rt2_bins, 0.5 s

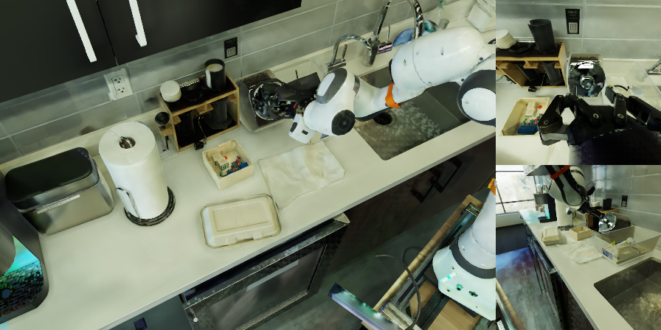R 705 18 199, 80 -23 -56, -28 -96 0, 71. Camera 106 758 1164, 42 -41 -81, -70 -72 0

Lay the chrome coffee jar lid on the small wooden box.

0 141 125 119 128 128 128 49
